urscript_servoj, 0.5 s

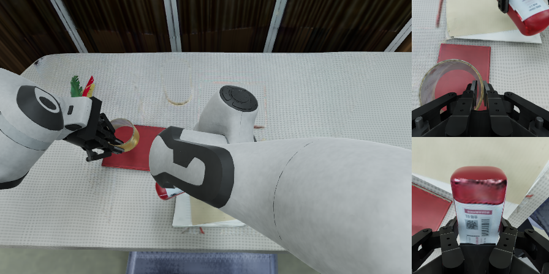R joints 36 0 -1 -150 38 146 21, 334 31 111, -16 31 -94, -89 -45 0, 54. L joints -10 -2 17 -150 -43 134 86, 410 218 125, 0 -50 -87, -100 -1 0, 9. Camera 120 -24 835, 42 1 -91, 3 -100 0
servoj([0.6273, -0.0049, -0.0248, -2.6093, 0.6575, 2.5476, 0.3630]) # right
rq_move(94) # right
servoj([-0.1688, -0.0415, 0.2963, -2.6094, -0.7498, 2.3470, 1.5031]) # left
rq_move(228) # left

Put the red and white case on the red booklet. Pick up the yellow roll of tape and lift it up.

servoj([0.7035, 0.3029, 0.0012, -2.2306, 0.6318, 2.6668, 0.8879]) # right
rq_move(214) # right
servoj([-0.0069, -0.1114, 0.4424, -2.6253, -0.5437, 2.2146, 1.6123]) # left
rq_move(254) # left
